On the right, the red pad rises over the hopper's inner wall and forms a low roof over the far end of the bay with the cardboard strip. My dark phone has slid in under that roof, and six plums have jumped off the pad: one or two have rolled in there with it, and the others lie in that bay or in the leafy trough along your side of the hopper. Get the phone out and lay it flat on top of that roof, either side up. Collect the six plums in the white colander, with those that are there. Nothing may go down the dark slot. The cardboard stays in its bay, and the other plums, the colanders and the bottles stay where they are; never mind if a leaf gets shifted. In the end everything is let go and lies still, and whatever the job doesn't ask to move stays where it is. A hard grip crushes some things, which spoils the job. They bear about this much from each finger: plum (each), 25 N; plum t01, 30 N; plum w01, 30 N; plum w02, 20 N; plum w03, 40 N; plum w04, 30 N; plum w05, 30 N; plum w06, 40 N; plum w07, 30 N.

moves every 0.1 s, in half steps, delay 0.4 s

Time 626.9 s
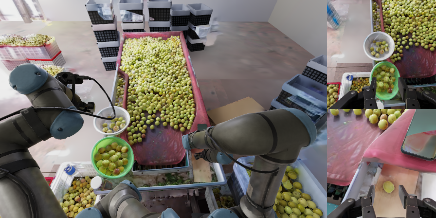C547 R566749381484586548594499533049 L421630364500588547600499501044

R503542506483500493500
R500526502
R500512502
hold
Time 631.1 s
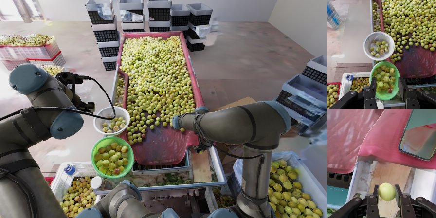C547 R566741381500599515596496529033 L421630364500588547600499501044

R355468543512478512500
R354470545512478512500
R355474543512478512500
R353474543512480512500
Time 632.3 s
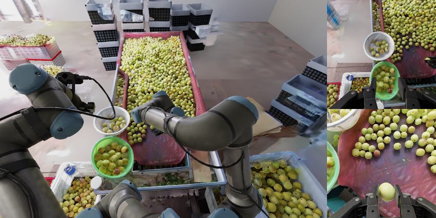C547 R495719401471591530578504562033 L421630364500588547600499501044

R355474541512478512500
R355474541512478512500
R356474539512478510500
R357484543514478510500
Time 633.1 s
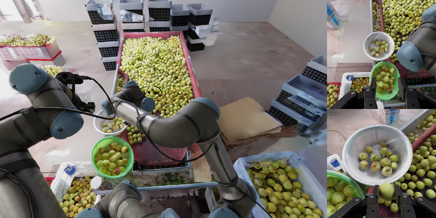C547 R442709417450580533558503582033 L421630364500588547600499501044

R407598564530494487500
R425602557528496487500
R432594552525496490500
R449570537519496491500
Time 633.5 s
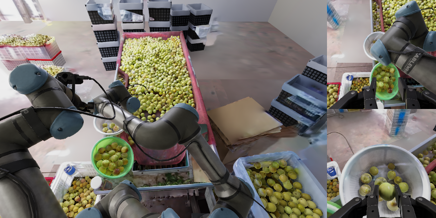C547 R418714427445575538549492587033 L421630364500588547600499501044

R462556529515498493500
R475536518509498494500
R478530516508500497500
R489518506
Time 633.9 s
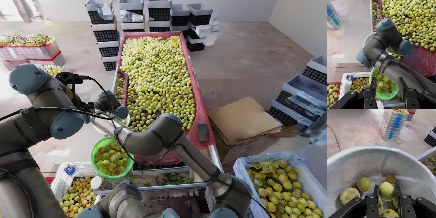C547 R404730438449571549545473585033 L421630364500588547600499501044

R496510501
hold
hold
hold
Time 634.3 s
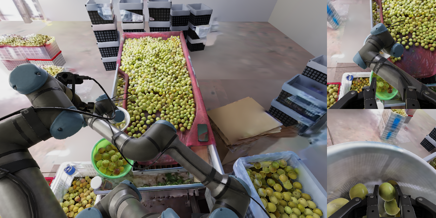C547 R399737442451570553543467584033 L421630364500588547600499501044

hold
R500500498500498500513
R500498498500498500513
R507488493496500501512
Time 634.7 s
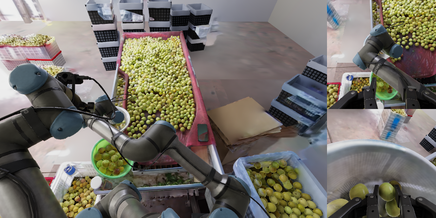C547 R399738442452569553543466584033 L421630364500588547600499501044

R516476489494502503500
R532456476487504506500
R543440466483502509500
R555420456479504510500
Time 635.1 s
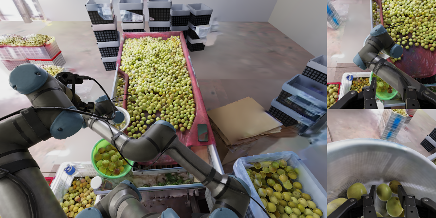C547 R399738441451570553542466584045 L421630364500588547600499501044

R561414451477502510500
R564410448476504512500
R566412448474502513500
R572418447477504510500
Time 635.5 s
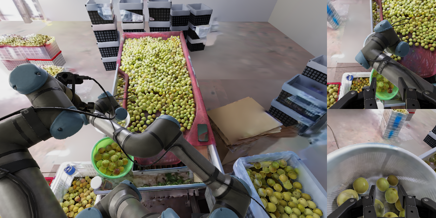C547 R405730436450572548545475586046 L421630364500588547600499501044

R580424448479504508500
R595442451483506505500
R604454458486508502500
R598472465492510499500
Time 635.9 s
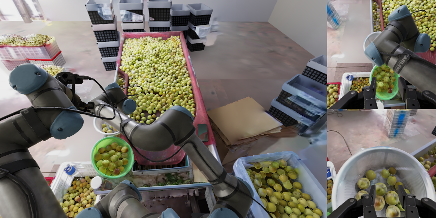C547 R417714427445575537548492587046 L421630364500588547600499501044

R586480471494508499500
R561490479496506499500
R546492486
R521496492
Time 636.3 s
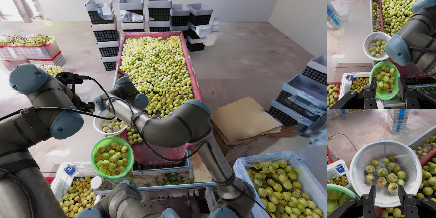C547 R434704418445577532552502585046 L421630364500588547600499501044

R510498498
hold
hold
hold
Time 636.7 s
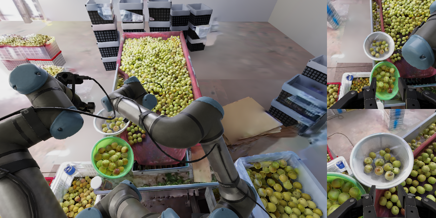C547 R445702415446578532555504583046 L421630364500588547600499501044

hold
hold
hold
hold
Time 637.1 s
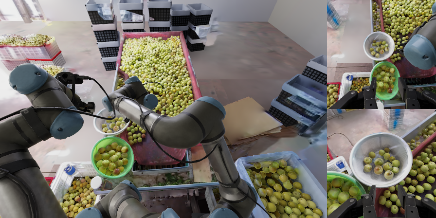C547 R445701415446578532555504583046 L421630364500588547600499501044

hold
hold
hold
hold
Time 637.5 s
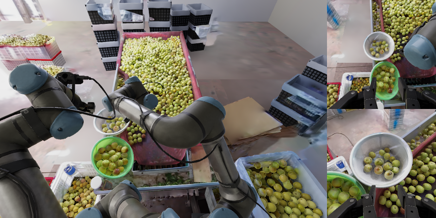C547 R445701415446578532555504584046 L421630364500588547600499501044

hold
hold
hold
hold
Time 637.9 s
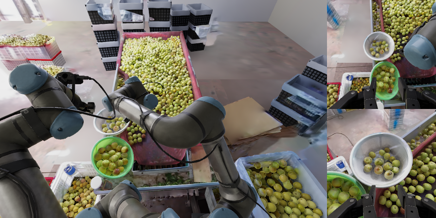C547 R445701415446578532555504584046 L421630364500588547600499501044

done
